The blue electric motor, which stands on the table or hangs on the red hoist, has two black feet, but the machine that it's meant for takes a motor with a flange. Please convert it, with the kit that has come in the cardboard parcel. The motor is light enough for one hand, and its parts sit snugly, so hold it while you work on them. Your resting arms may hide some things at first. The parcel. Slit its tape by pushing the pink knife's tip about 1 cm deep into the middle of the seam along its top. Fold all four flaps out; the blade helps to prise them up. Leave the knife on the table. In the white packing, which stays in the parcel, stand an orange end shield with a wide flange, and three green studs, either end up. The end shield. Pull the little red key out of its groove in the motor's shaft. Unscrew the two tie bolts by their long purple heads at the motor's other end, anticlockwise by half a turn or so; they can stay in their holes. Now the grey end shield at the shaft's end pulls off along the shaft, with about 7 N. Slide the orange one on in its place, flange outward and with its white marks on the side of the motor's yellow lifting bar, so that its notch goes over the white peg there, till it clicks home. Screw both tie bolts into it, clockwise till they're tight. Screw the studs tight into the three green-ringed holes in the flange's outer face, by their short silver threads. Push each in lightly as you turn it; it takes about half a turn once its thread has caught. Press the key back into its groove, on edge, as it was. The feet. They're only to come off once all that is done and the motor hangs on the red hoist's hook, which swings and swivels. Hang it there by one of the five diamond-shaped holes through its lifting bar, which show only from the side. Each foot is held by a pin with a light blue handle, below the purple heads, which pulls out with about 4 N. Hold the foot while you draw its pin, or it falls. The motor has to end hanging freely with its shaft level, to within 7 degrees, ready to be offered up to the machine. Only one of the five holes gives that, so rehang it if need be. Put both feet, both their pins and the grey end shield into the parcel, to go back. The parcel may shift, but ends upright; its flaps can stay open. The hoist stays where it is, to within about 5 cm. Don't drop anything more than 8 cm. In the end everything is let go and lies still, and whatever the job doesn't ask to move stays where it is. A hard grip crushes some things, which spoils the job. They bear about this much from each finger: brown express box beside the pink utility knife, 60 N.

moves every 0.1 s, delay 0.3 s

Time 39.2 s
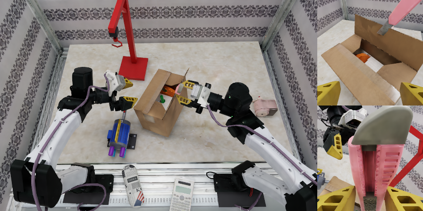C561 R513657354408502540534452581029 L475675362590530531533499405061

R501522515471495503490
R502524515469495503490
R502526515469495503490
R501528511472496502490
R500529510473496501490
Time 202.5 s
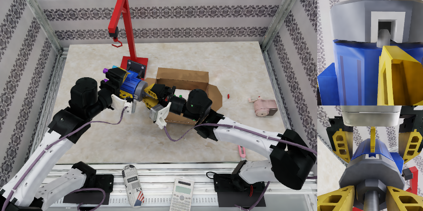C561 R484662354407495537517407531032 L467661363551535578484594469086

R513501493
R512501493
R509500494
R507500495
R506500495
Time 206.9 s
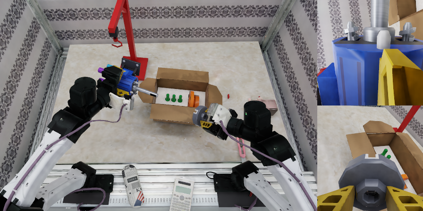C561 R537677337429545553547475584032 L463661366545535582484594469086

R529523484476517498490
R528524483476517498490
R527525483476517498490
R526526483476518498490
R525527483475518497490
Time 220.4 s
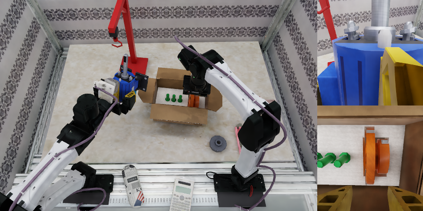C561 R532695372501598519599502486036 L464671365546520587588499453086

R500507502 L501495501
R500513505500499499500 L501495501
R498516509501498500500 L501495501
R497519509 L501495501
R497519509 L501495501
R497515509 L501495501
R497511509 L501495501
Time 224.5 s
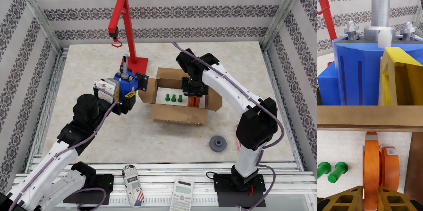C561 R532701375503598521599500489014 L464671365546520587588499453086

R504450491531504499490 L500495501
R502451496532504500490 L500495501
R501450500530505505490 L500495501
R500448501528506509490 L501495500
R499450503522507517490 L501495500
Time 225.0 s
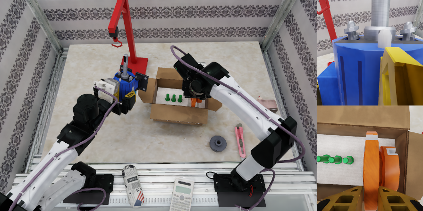C561 R532684369506588547600497492014 L464671365546520587588499453086

R497454502516506523490 L500495501
R493457501511505528490 L500495501
R488458499507504532490 L500495501
R484456498505503535490 L501495500
R480451497505503537490 L501495500
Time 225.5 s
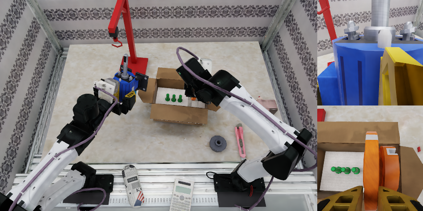C561 R532673368502577563599507490014 L464671365546520587588499453086

R476444496506502539490 L500495501
R475440495507502540490 L500495501
R473439494507502540490 L500495501
R472438493506502540490 L501495500
R471436493506501540490 L500495501
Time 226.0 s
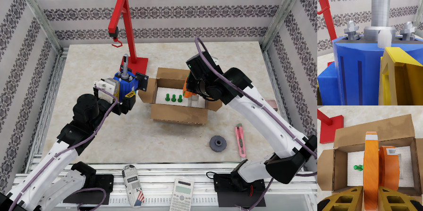C561 R529668367486578561594530484014 L464671365546520587588499453086

R470434493506501541490 L500495501
R470432492507501541490 L500495501
R470429491507501541490 L501495500
R469426490507501542490 L501495500
R468424489507501542490 L500495501
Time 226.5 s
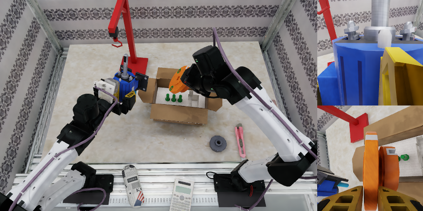C561 R521659365462571559577560477014 L464671365546520587588499453086

R475431489508500535490 L500495501
R474429487509499535490 L500495501
R474427485509499537490 L501495500
R479431486509498533490 L501495500
R478430484509498534490 L500495501
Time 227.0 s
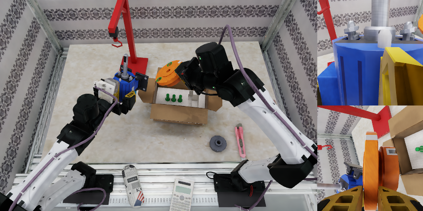C561 R513650365447559561554579470014 L464671365546520587588499453086

R478431484508498536490 L500495501
R474429482507498539490 L500495501
R474428482506498541490 L501495500
R477428482506498541490 L501495500
R480428482506499540490 L500495501
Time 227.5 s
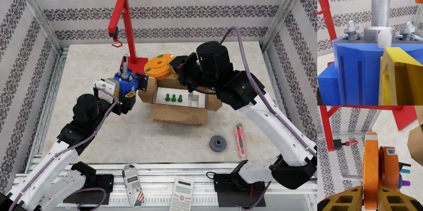C561 R506640364436544563531590469014 L464671365546520587588499453086

R486432483507499536490 L500495501
R492434484508499532490 L500495501
R500442487508500526490 L501495500
R504448488509500521490 L501495500
R505453487509500517490 L500495501
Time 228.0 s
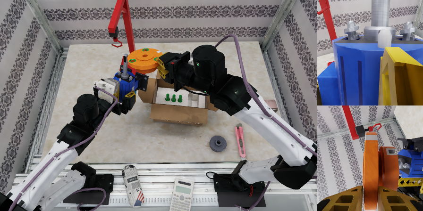C561 R496632362426526562504594466014 L464671365546520587588499453086

R506456486509499516490 L500495501
R506456486509499515490 L500495501
R506457485509499515490 L501495500
R506458487509499514490 L501495500
R504466492507500511490 L500495501
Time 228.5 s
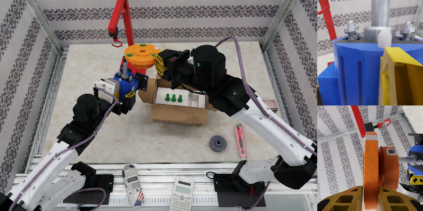C561 R495629362425520563497594466014 L464671365546520587588499453086

R501479498505500507490 L500495501
R498490502503500504490 L500495501
R497496502 L501495500
R497499502 L501495500
R497503502 L500495501
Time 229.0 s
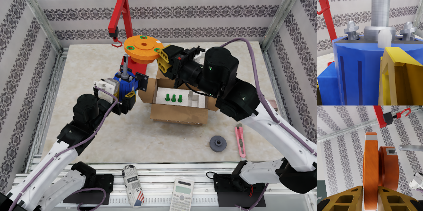C561 R497619358423508564486595472014 L464671365546520587588499453086

R497505502 L500495501
R497506502 L500495501
R498506502 L501495500
R498506502 L501495500
R498505502 L500495501
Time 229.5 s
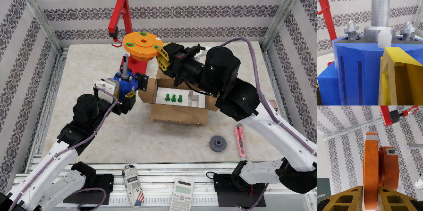C561 R497616358423504564483595474014 L464671365546520587588499453086

R498504501 L500495501
R499502500 L500496501
L501496500
L501495500
L500496501
R498502503 L500495501
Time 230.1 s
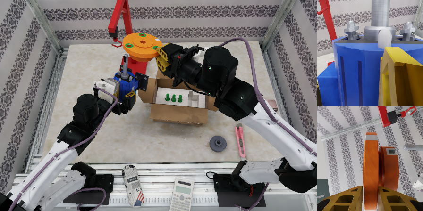C561 R496618359423505564484595474014 L464671365546520587588499453086

R495503506 L500495501
R488505514 L501496500
R484505521499500500490 L501495500
R481503524 L500496501
R483495523501499503490 L500496501
R490484517503499506490 L500495501
R494479512504499507490 L501495500
R494480508504499507490 L500495501
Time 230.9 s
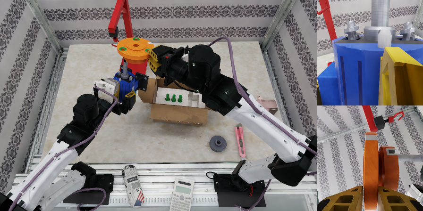C561 R489627365424513564490594469014 L464671365546520587588499453086

R494482508503499507490 L500495501
R496481506503499506490 L500495501
R498483504503499506490 L501495500
R498484503503499505490 L500495501
R498487502503499505490 L500495501
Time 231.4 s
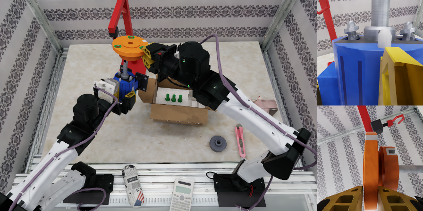C561 R485629370424512564489594469014 L464671365546520587588499453086

R497490502503499505490 L500495501
R496492502502499504490 L501495500
R496496502502499503490 L501495500
R497499502 L500495501
R498500502 L500495501
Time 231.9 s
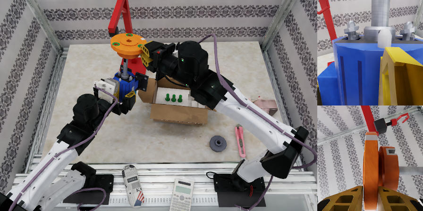C561 R484627371424509564486595470014 L464671365546520587588499453086

R499499502 L500495501
R499498502 L501495500
R499498502 L501495500
R499498502 L501496501
R499498502 L500495501
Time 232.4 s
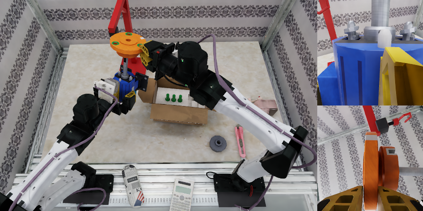C561 R483627371424508564485595471014 L464671365546520587588499453086

L500495501
L500495501
L501495500
L501496500
L500495501
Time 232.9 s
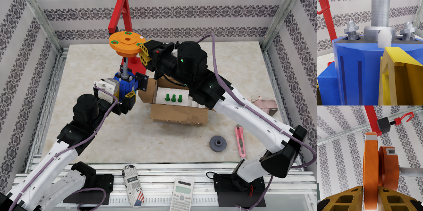C561 R483627372423507564485595472014 L464671365546520587588499453086

L500495501
L500495501
L501495500
R501500500 L501496500
R500500500 L500496501
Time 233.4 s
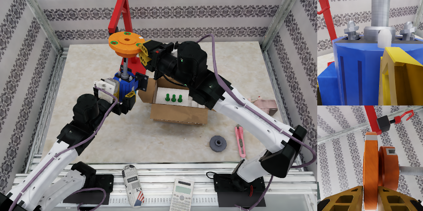C561 R483627371423507563485595471014 L464671365546520587588499453086

R500502499 L500496501
R500503499 L500496501
R499504499 L501496500
R499504498 L501496500
R499505497 L500496501
R499507497 L500496501
R500506497 L500496501
R501504496 L501496500
R501503495 L501496500
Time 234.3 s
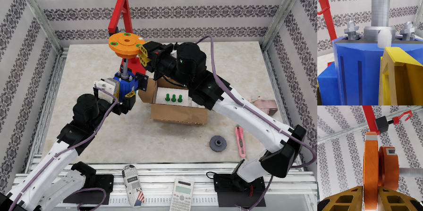C561 R482629372423507563485595471014 L464671365546520587588499453086

R501504494 L500496501
R502507493 L500496501
R502509492 L500495501
R502510492 L501496500
R502511492 L501496500
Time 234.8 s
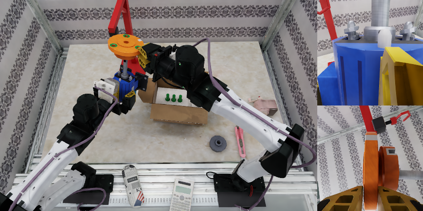C561 R481630372423505563483595472014 L464671365546520587589499454086

R502510492 L501496500
R503507493 L501495500
R503506493 L501495500
R503506493498501498490 L501495500
R503506493498501498490 L501495500
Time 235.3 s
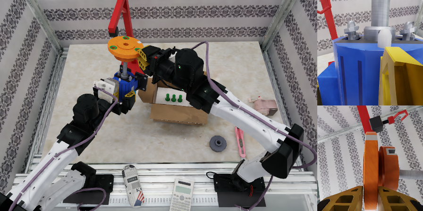C561 R481632372422504563483595473014 L464671365545520587589499454086

R503506493498501498490 L501495500
R503506493498501498490 L501495500
R503506493498501497490 L501495500
R502506495498500497490 L501495501
R502504498 L500495501
R503502501 L501495501
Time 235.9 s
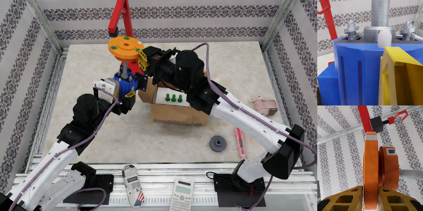C561 R481633371423504563482595473014 L464671365546520587589499454086

R502501501 L501495501
R502498502 L500495501
R503496502 L500495501
R503496502 L500495501
R502497502 L501495500
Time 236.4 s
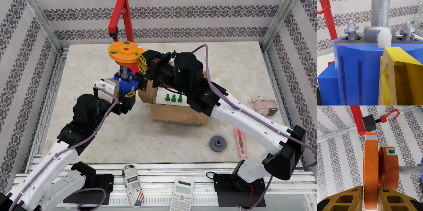C561 R481635369422507562485594470014 L464671365546520587589499454086

R502497501 L501495500
R502496501 L500495501
R501496501 L500495501
R501497500 L500495501
R501497500 L501495501
R501497500 L501495501
R501497501 L500495501
R501497500 L500495501
R501497500 L500495501
R500497500 L501495501
R500497500 L500495501
R500498500 L500495501
R500498501 L500495501
R500500500 L500495501
R499503499 L500495501
R498510497 L500495501
R497516496 L500495501
R496523495 L500495501
R495525495 L500495501
R495520497 L500495501
R496515498 L500495501
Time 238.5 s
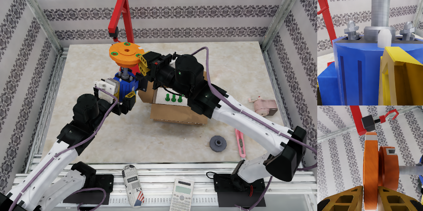C561 R481636368423507563484594471014 L464671365547520586588500453086

R497512499 L500495501
R497513498 L500495501
R497512499 L500495501
R497512499 L500495501
R497512499 L500495501
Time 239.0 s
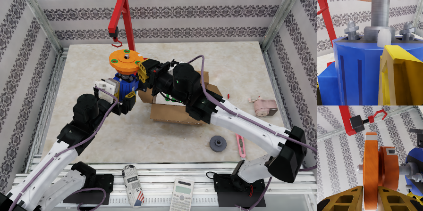C561 R480642366423507563485594471014 L464671365547520586588500452086

R497513498 L500495501
R497513498 L500495501
R497512499 L500495501
R498510499 L500495501
R498508500 L500495501
